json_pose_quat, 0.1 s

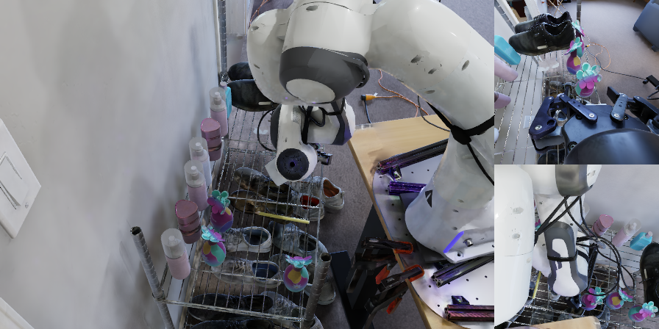R 216 -348 -104, -26 -67 -69, -93 36 -1, 87. Camera 448 477 856, -5 -64 -77, -100 8 -1
{"arm": {"position": [0.216, -0.348, -0.104], "rotation": [0.322, 0.519, -0.759, 0.224], "gripper": 0.087}}

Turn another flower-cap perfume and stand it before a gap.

{"arm": {"position": [0.205, -0.371, -0.162], "rotation": [0.317, 0.519, -0.765, 0.214]}}
